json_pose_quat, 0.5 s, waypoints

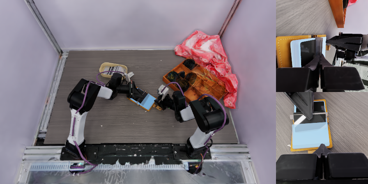R 309 -128 22, 58 73 -38, 78 -62 1, 0. L 341 -39 27, 9 -94 -33, -21 -34 92, 1. Camera -158 -29 966, 49 1 -87, -1 -100 -2
{"right": {"position": [0.309, -0.128, 0.022], "rotation": [0.241, -0.746, -0.363, -0.504], "gripper": 0.000}, "left": {"position": [0.341, -0.039, 0.027], "rotation": [0.572, 0.812, -0.058, 0.099], "gripper": 0.001}}

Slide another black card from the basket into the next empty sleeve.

{"right": {"position": [0.308, -0.129, 0.019], "rotation": [0.243, -0.752, -0.363, -0.494]}, "left": {"position": [0.340, -0.041, 0.025], "rotation": [0.573, 0.811, -0.057, 0.104], "gripper": 0.000}}
